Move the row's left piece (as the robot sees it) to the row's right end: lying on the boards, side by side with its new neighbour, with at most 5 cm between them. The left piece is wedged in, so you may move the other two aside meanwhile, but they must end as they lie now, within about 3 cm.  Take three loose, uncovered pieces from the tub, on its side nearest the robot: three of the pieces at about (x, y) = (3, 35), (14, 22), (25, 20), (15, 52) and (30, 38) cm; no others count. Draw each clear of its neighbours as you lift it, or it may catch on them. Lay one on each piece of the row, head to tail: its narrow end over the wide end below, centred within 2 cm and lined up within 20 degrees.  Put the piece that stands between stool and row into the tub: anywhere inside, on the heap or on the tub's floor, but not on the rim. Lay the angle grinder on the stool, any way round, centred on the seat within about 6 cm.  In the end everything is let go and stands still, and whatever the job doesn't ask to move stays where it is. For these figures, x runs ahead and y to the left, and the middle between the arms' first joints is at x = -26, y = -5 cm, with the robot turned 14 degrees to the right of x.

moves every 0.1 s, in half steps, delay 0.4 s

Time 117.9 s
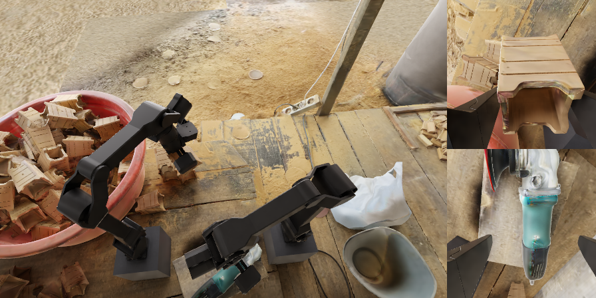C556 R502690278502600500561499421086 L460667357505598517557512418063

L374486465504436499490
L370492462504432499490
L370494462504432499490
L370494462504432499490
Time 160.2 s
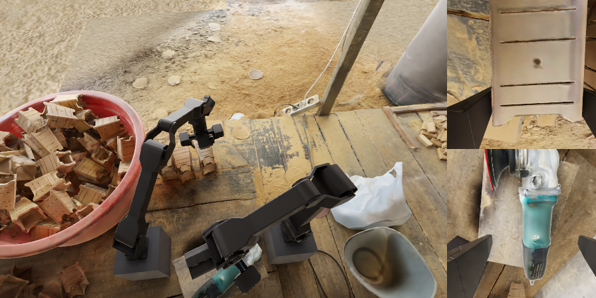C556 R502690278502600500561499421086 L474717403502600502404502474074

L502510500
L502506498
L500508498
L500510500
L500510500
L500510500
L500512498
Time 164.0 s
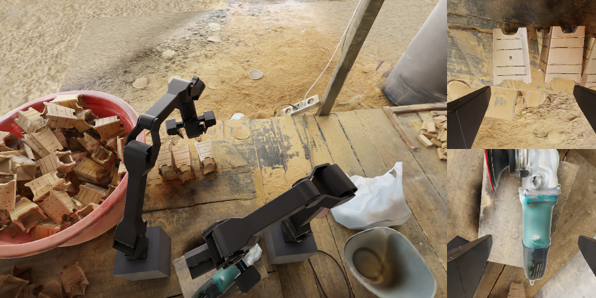C556 R502690278502600500561499421086 L468688396502600502403503475086

hold
hold
hold
hold
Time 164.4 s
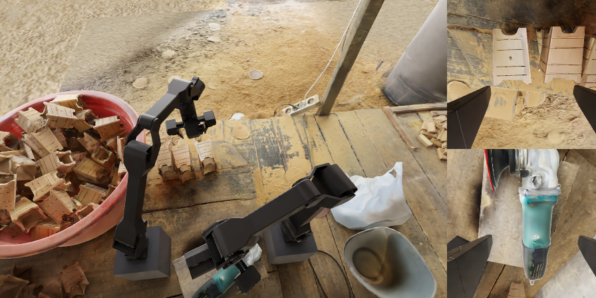C556 R502690278502600500561499421086 L468688396502600502403503475086

hold
hold
hold
hold
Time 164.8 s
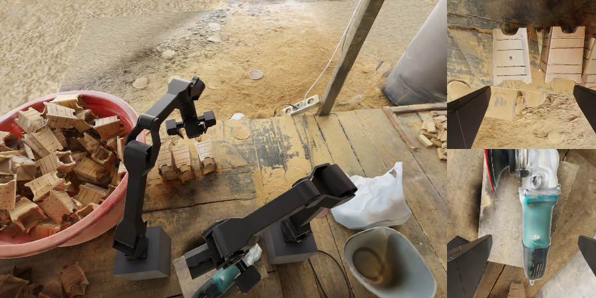C556 R502690278502600500561499421086 L468688396502600503403503475086

hold
hold
hold
hold
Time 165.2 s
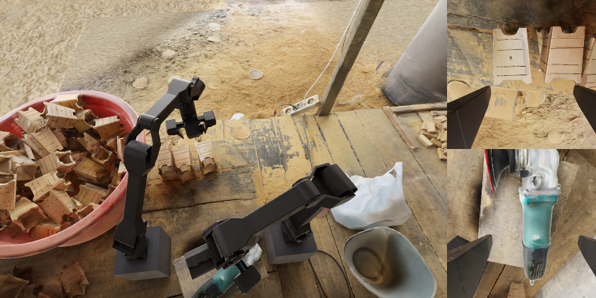C556 R502690278502600500561499421086 L468688396502600503403503475086

done
